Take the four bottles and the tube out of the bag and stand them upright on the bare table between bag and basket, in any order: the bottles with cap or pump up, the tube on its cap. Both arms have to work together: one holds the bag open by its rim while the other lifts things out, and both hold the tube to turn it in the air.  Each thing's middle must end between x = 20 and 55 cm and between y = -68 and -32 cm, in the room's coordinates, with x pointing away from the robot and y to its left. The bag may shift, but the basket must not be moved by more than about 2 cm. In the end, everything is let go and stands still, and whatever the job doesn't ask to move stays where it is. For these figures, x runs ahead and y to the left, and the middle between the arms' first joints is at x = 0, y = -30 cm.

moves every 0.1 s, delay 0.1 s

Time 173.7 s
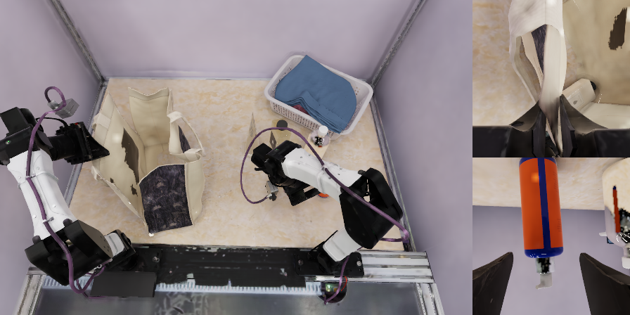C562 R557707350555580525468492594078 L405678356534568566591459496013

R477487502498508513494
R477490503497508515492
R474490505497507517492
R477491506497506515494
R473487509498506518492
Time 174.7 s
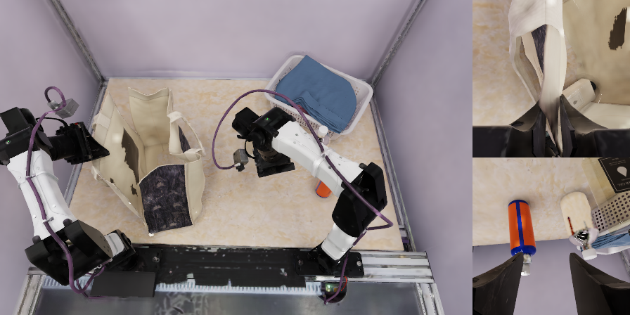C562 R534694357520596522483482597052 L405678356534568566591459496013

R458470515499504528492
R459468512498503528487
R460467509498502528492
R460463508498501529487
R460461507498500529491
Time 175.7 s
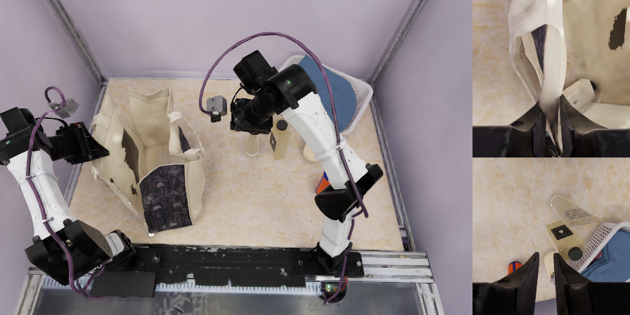C562 R506665364459588522498475597016 L405678356534568566591459496013

R446474495498496525500
R443479494498496523500
R453482498500497519500
R451482500501498519500
R450483502502499519500
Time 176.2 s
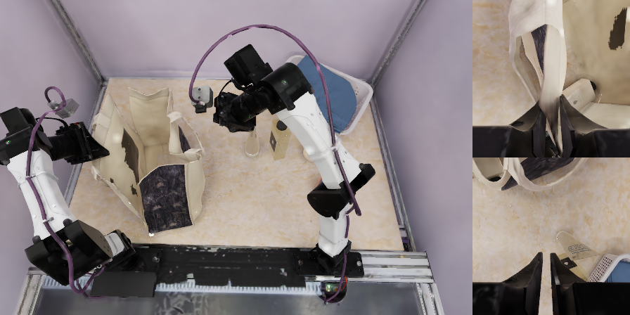C562 R492660360441579516500480598011 L405678356534568566591459496013

R442484500502499520500
R449487501502499517500
R448491502500500516500
R447493503500500516500
R442492501500500518500
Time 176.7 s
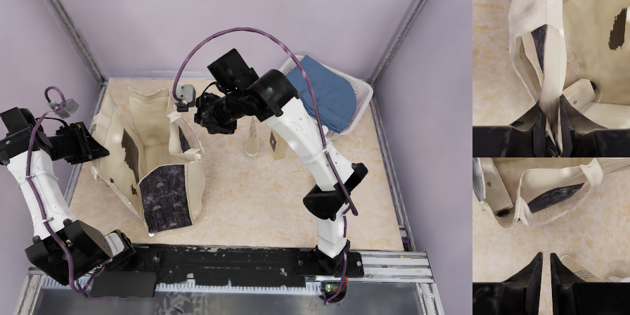C562 R478658357432572515502481598011 L405678356534568566591459496013

R450490501501499516500
R450488501501499517500
R447487502501500518500
R441487500501500519500
R450486500501499517500
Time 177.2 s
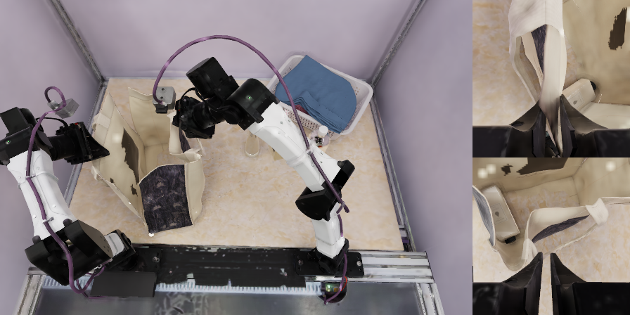C562 R463659355425565513504485599011 L405678356534568566591459496013

R449488500501499517500
R449487501501500517500
R443483499501500519500
R451482499502499518500
R450481500502499518500
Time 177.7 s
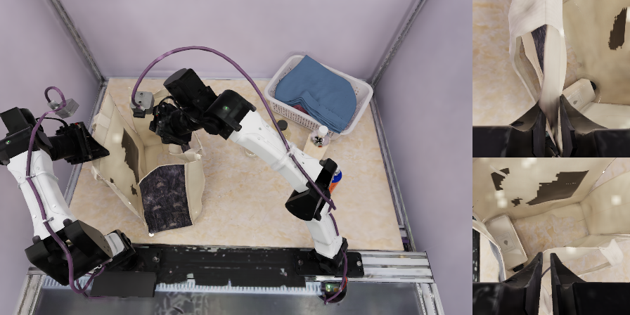C562 R448662352419558510505489599011 L405678356534568566591459496013

R451479501502500519500
R445478500501499521500
R453480500502499518500
R460492500500496515500
R467501501499494512500
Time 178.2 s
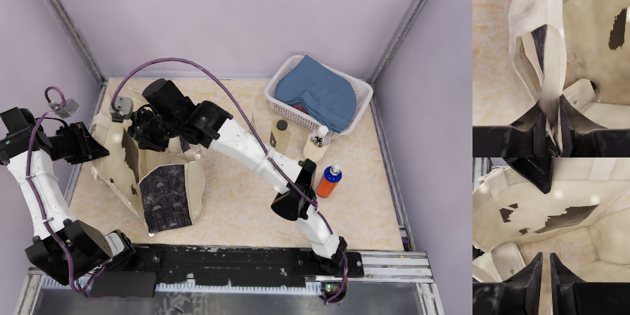C562 R433665349414551508505493600011 L405678356534568566591459496013

R468509501498492510500
R472522501497490507500
R478534501496488503500
R484536502496488502500
R488521503499490504500
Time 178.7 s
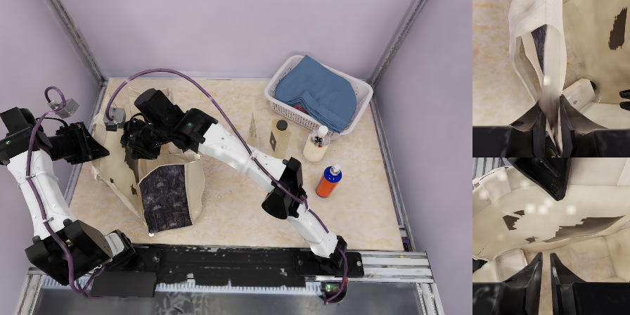C562 R426677347414552497497501600011 L405678356534568566591459496013

R490522504499489503500
R491525507500488503500
R492533509499487501500
R494525509500489502500
R507518506498488500506
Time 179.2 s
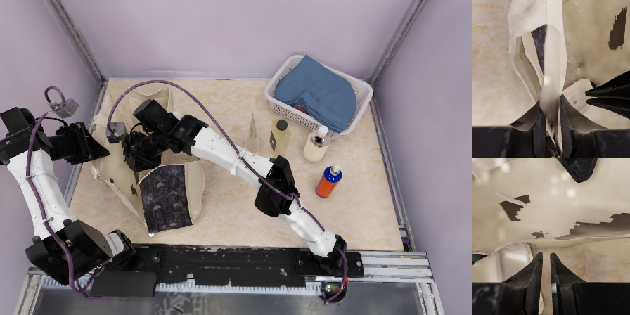C562 R424692345419557484487509599011 L405678356534568566591459496013

R520511501496486498505
R522503501497487499500
R529502500496487497515
R536506497494487494515
R539505494493487493511
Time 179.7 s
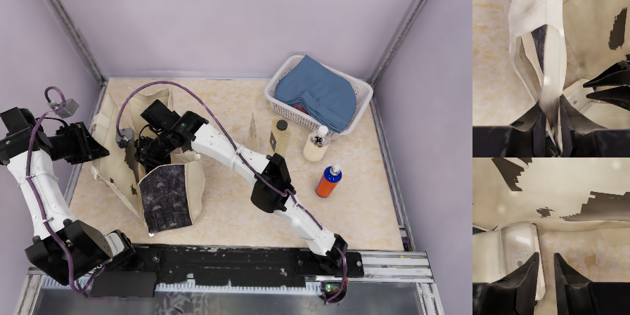C562 R431700345428563472478518596024 L405678356534568566591459496013

R534515491492487493529
R527527489491487493528
R519534488491488493520
R512530491493490496500
R508528494494492497530
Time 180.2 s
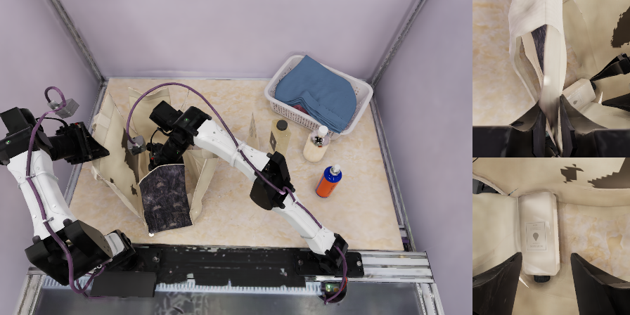C562 R442707341441569458470530591058 L405678356534568566591459496013

R504519496496493500530
R502515496496494501522
R501516496495495502500
R500514497496495502500
R499510498496495503500
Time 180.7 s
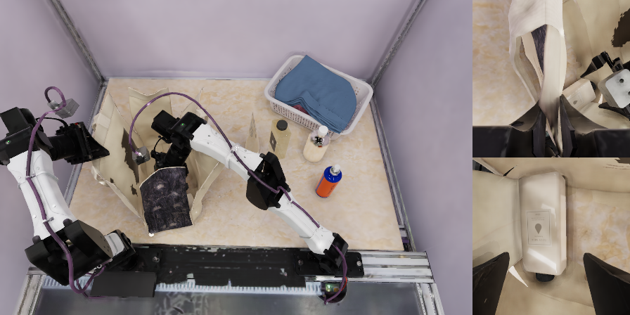C562 R445715339448571452469536588087 L405678356534568566591459496013

R498509498497495504500
R497508499496496504500
R497506499497496504500
R498506499496497504500
R497504500497497504500
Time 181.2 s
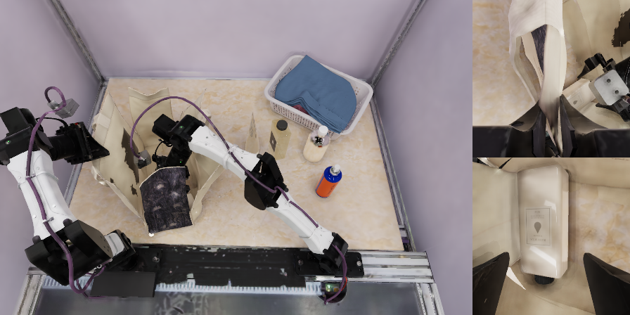C562 R445719338451571450468539586087 L405678356534568565591459496013

R497500501498498505500
R496498501498497506500
R496497502498498506500
R496497502498498506500
R495497502498498506500
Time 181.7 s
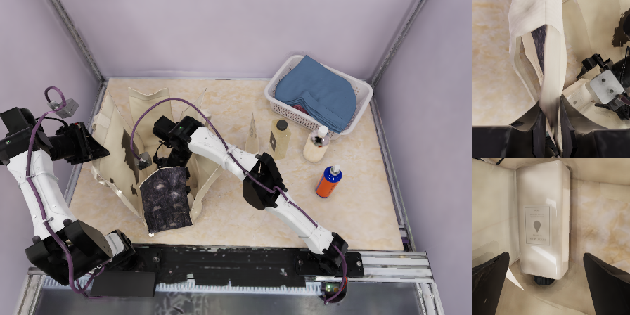C562 R446720337452571449467540586087 L405678356534568565591459496013

R495498501499498506500
R496499501499498504500
R498500501
R498499502
R500499503
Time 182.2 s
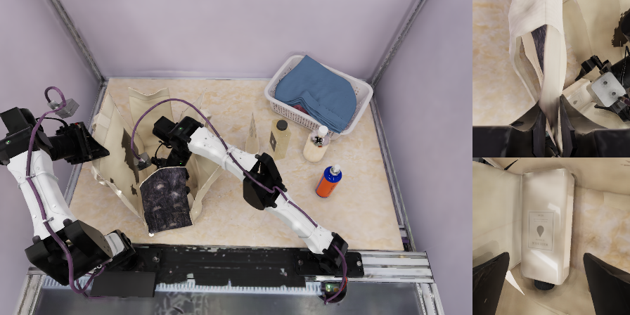C562 R445720336451568446463540584087 L405678356534568565591459496013

R500499503
R501499503
R501499502
R501499502
hold
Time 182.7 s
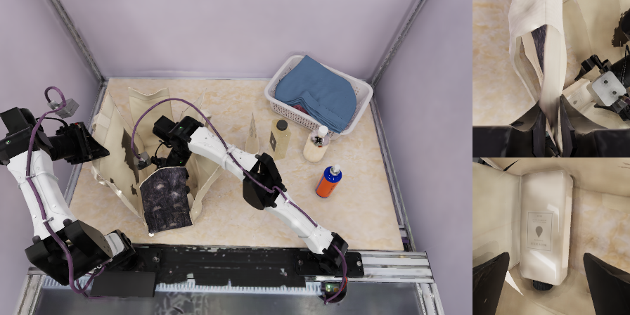C562 R444720337450568446463540584087 L405678356534568565591459496013

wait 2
R501502499
hold
R501509495499500496500
R502517491498500494500
R502528486497500492500
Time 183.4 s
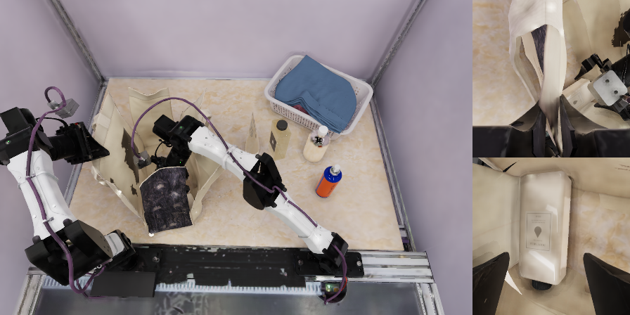C562 R444720337450568446463539584087 L405678356534568565591459496013

R503535482497500491500
R502532484498501492500
R497523485500501496500
R493513488503501499500
R493508489504500501500
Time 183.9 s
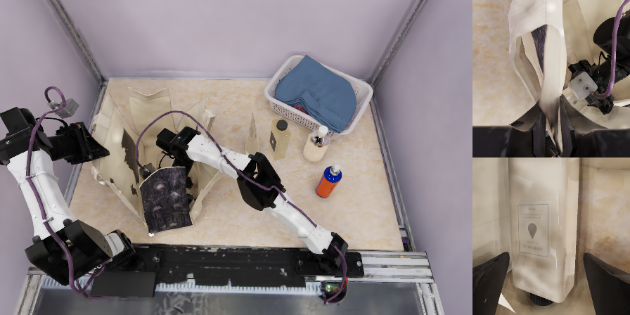C562 R448733333458569441468550581087 L405678356534568565591459496013

R493500492505500502500
R492502492505499502500
R493505490505499501500
R493507489505499501500
R493510488505498502500
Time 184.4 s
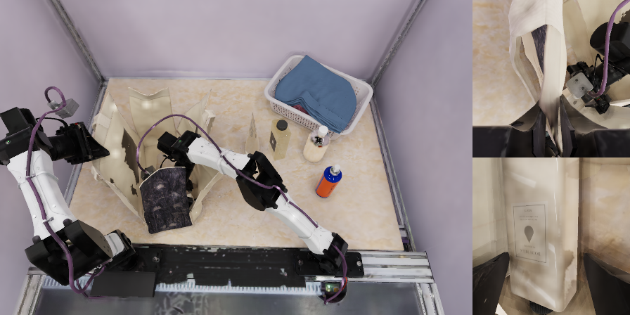C562 R448735332456568442471550581087 L405678356534568565591459496013

R493512487505498501500
R493512489505498501500
R494511490505498500500
R495511491504498500500
R495511491504498500500
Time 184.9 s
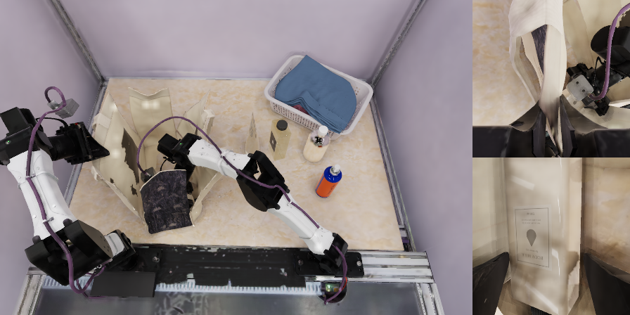C562 R447735331455568442470550581087 L405678356534568565591459496013

R495511491504498499500
R495511491504498499500
R495511491504498499500
R495511491504498499500
R495511491504498499500
R495511491504498499500
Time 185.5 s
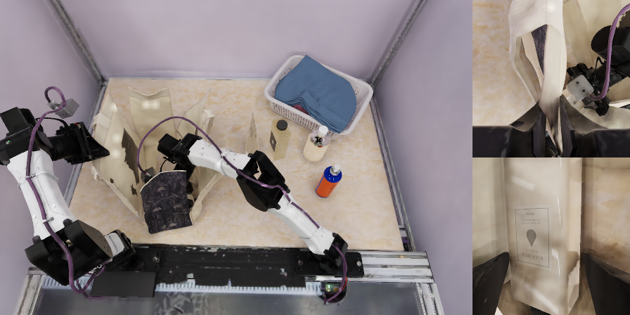C562 R447735330455568442470549582087 L405678356534568565591459496013

R495511491504498499500
R495511491504498499500
R495511491504498499500
R495511491504498499500
R498505490504498499500
R501498489504497499500
R501500487504497499500
R501502485504497499500
